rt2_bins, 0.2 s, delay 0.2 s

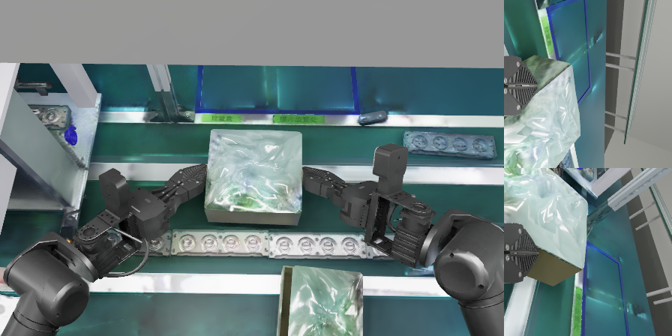R 509 -144 134, 60 60 -53, 43 -80 -41, 0. L 513 65 132, 71 -62 -33, -57 -79 25, 0. Camera 144 -40 960, 42 1 -91, 1 -100 0

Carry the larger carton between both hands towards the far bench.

0 142 113 126 129 127 130 255 142 112 126 130 127 128 255
